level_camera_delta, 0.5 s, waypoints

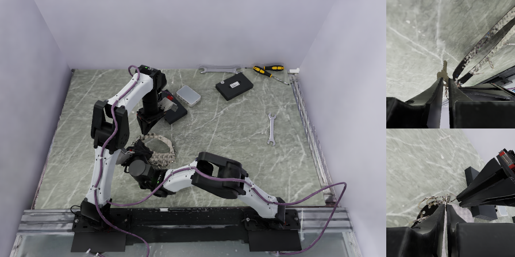R -192 870 448, -44 11 89, 62 -68 39, 3. L -168 874 504, 0 95 -30, 68 -22 -70, 8. Camera 957, 2 86 51, 100 -3 0

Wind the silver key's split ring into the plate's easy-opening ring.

R507508499502499496497 L499497495498499503501
